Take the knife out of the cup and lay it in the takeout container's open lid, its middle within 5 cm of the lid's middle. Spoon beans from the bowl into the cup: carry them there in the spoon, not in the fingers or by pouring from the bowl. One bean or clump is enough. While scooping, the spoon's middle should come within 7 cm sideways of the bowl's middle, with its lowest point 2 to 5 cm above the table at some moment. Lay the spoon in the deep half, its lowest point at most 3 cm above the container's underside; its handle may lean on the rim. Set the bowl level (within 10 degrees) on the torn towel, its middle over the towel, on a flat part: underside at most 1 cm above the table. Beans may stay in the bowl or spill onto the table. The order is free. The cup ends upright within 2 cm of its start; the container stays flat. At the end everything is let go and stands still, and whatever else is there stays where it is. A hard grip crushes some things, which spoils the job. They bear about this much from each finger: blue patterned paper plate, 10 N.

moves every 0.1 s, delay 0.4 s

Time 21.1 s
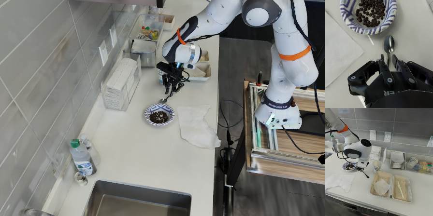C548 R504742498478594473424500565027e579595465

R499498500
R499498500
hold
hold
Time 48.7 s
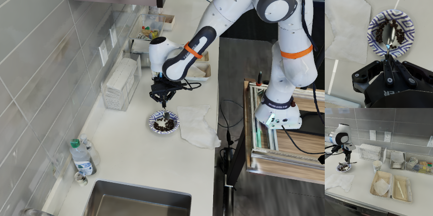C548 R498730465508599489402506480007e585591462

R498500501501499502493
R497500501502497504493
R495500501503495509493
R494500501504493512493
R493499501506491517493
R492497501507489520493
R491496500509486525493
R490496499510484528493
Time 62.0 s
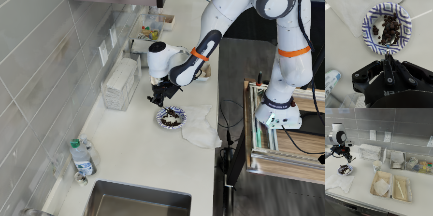C548 R494729466503600505444506417007e585591466

R500502499
R500502499
R500502499
R500502499
R500502499
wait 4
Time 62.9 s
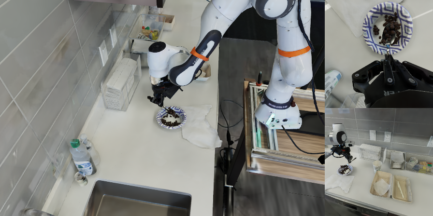C548 R494730466503600505444506417007e584591466

R499497502
R498495506
R497488515500499499493
R495482524
R494471537499499498493
R493463546498499497493
R492455557498499497493
R491451563497499497493
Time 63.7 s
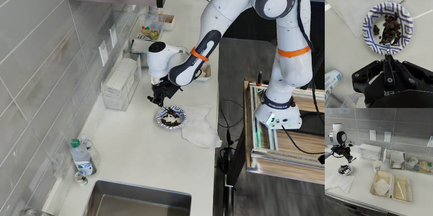C548 R494730467503600505444506417007e584591466

R490455569496500497493
R490461572496500498493
R490473575496499499493
R489483577496499499493
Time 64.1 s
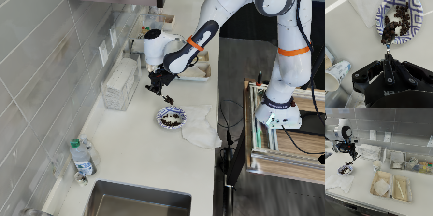C548 R491720482506600506445508417007e586590470

R487493577496499499493
R485499577496499500493
R484502570496499500493e475525524
R484502564496498500493e475526523
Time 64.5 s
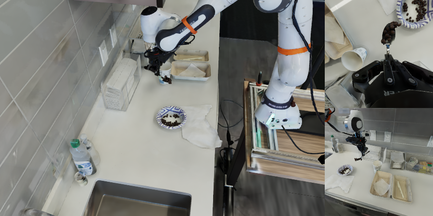C548 R489709502507600507445510417007e588590474

R485501552496498501493
R485500542496498501493
R488500528496499501493
R490499519496499501493
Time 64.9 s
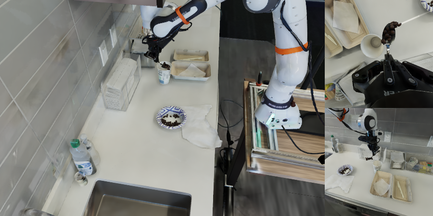C548 R487707530508599507445510417007e584595482

R492499509496499501493
R493499503496499501493
R495499500496499501493
R496498500497499501493
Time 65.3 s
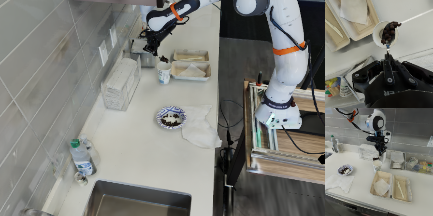C548 R485707543508599507445510417007e580599487

R496498499497499501493
R497498499497499501493
R497499500497499501493
hold
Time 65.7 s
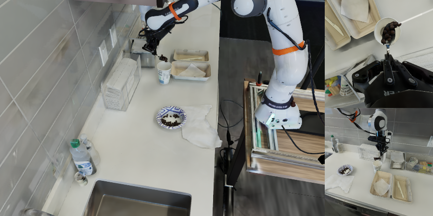C548 R484707545508599506445510417007e579601488

hold
hold
hold
hold
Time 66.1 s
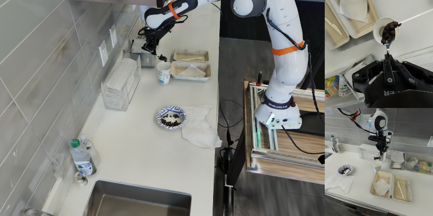C548 R483707544507600504446507416007e579601488

hold
hold
R501500498499500502493
R501500496497499505493
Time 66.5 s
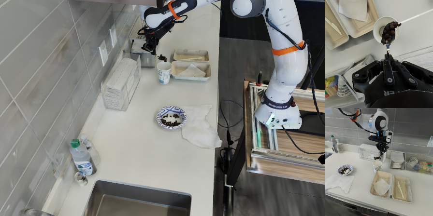C548 R483707545507600503446507416007e578602489

R501500496494498511493
R502501497492498517493
R504501498489497523493
R508500498488497527493
R510499499488497529493
R512499499488498529493
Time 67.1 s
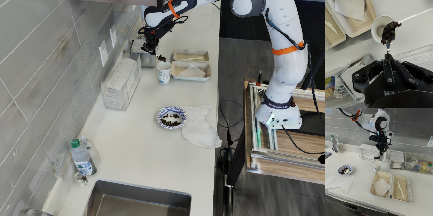C548 R482708544502600499447500415007e579601490

R514499498490498528493
R514500499492499528493
R515499499495499528493
R517499499496500527493
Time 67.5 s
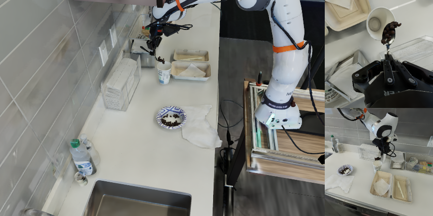C548 R481709545475595482453472416007e586598494

R519499499497501526493
R519499499498502526493
R520500498498502525493
R520500496497501525493
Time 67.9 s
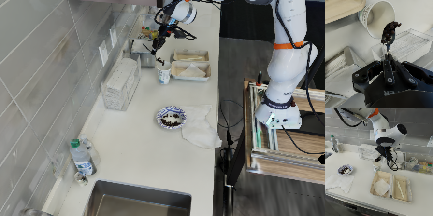C548 R482709546451582470466450420007e592597500

R519502495496500522493
R518505495496500520493
R515507494497500513493
R512508493497499508493
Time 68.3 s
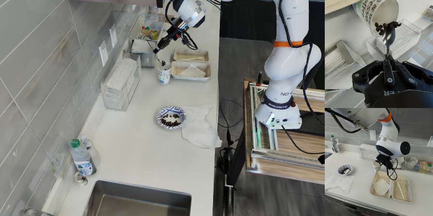C548 R485707548426559467484437424007e599597505

R508506491498499503493
R506504490
R505504490
R506504490
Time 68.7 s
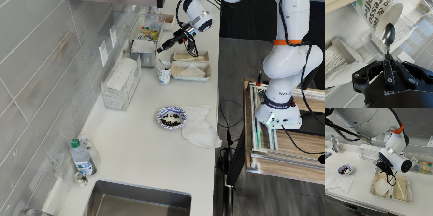C548 R489707549415541466497432427007e604598510

R506505491500500495493
R507506491501500491493
R505506491503500482493
R504505491504501474493
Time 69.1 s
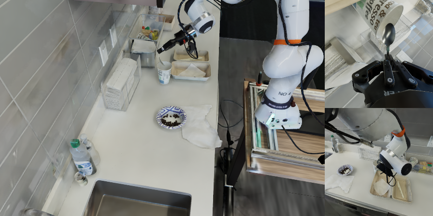C548 R489708549415538465499431427007e604599512

R499501492507501466493
R496496493509501462493
R495495496512503461493
R495495500514505461493
R495499504517507462493
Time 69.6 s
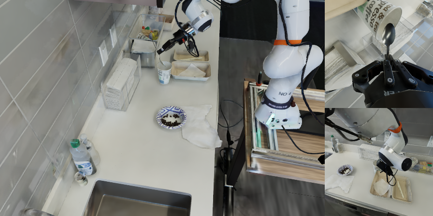C548 R489709548420549465491433426007e603598509

R495502508519508463493
R493503510520508465493
R492503510521508466493
R492503508518507470493
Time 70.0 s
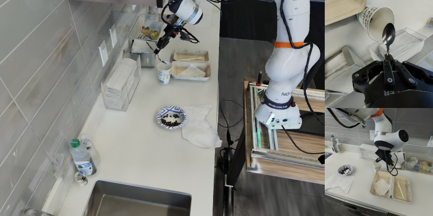C548 R486707546441575468473445421007e598594501

R491503508516506473493
R492504507512505481493
R494503506510504487493
R497503507507503493493
